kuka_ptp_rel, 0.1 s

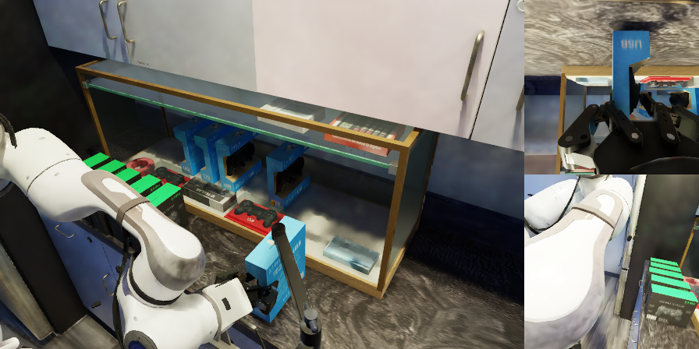R joints 21 57 -82 -150 146 101 -122, 317 -482 125, 77 -46 -43, 51 86 1, 54. Camera -252 -552 793, 83 8 -56, 6 -100 -6

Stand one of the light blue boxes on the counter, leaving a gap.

PTP_REL {A1 -0.49, A2 0.10, A3 0.75, A4 0.10, A5 0.50, A6 -0.17, A7 -0.36}
GRIP(14.8)
